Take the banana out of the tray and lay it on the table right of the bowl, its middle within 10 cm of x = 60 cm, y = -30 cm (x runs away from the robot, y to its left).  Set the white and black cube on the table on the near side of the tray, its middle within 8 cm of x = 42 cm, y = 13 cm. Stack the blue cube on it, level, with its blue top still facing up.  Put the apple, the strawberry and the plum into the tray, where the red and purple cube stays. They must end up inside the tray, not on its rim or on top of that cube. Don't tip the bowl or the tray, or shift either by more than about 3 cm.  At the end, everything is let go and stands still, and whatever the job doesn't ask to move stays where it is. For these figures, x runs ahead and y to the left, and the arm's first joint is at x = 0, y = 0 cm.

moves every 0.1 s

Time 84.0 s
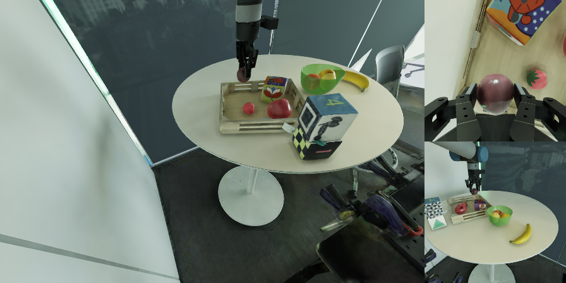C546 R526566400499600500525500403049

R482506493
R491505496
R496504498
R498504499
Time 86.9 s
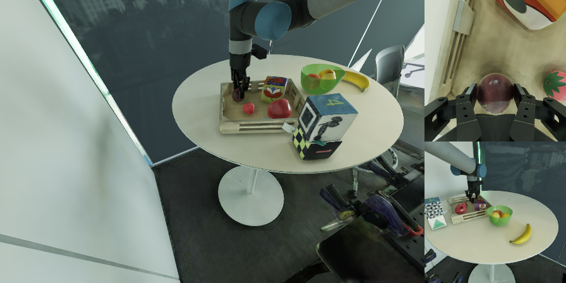C546 R522587399500600500526500403050

R502504498500500500521
R502504498499500500518
R502503499
R501502499
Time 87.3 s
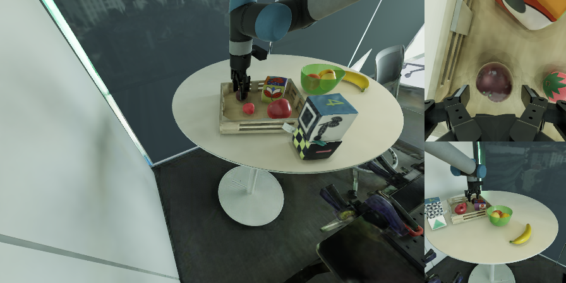C546 R522587399500600500526500403070

hold
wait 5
R500491500
R500483501
R500469501501500500515
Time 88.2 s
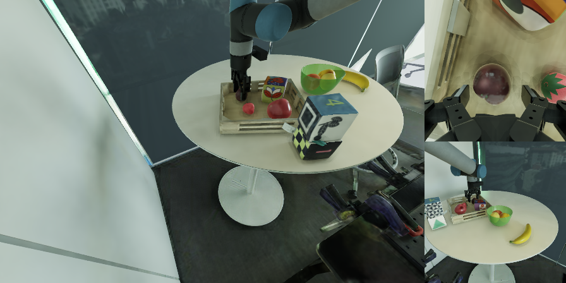C546 R523587398500600499526499403070

R499456501501500500515
R499443502501500500515
R499434502501500500515
R499434502
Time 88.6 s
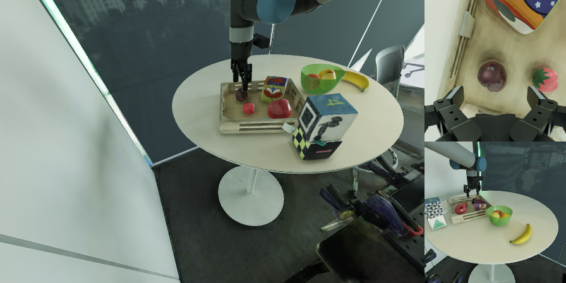C546 R523576398500600499526499403085

R499436502
R499447501
R499456501
R499469501
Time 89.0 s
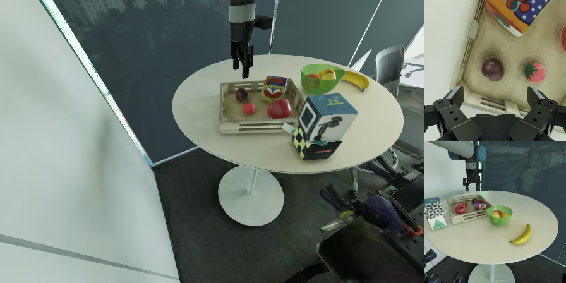C546 R523565398500600498526498403085

R499478501
R499485501
R499489501
R499492501
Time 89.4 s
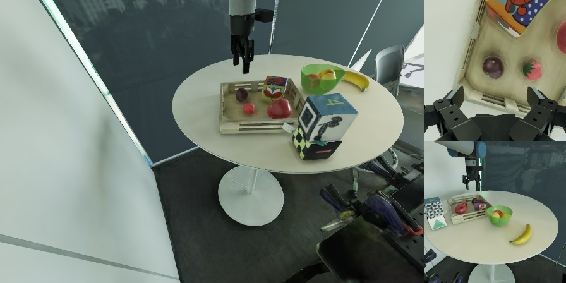C546 R523561398500600499526499403085

R499495501
R499498501
hold
R499502500
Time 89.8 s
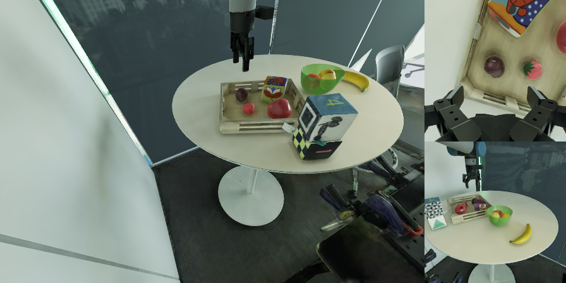C546 R522559399500600500526500403085

R499503499
R500503499
R500503500
R500503500
R500503499
R501503499
R501503499
R501502499
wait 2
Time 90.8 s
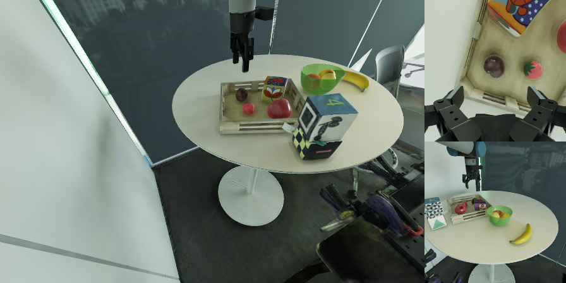C546 R522560399500600500526500403085

hold
hold
hold
hold
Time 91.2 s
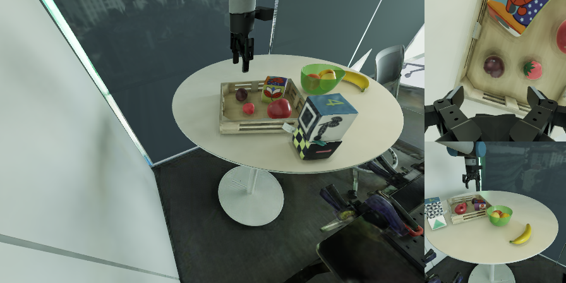C546 R522560399500600500526500403085

hold
hold
hold
hold
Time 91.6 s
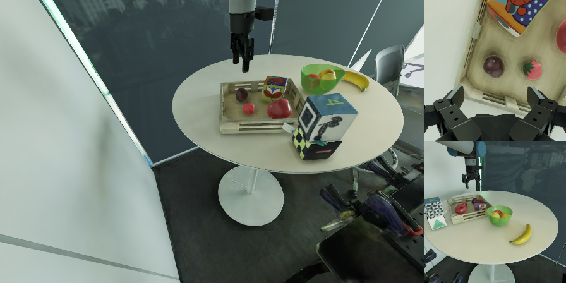C546 R522560398500600500526500403085

hold
hold
hold
hold
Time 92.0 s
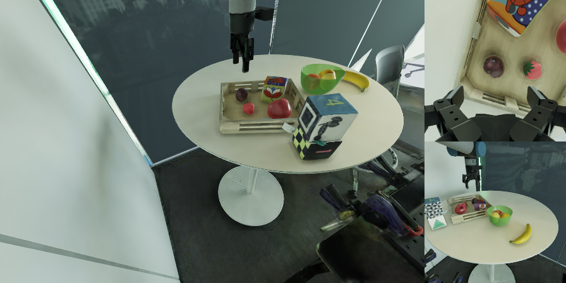C546 R522560398500600500526500403085

done
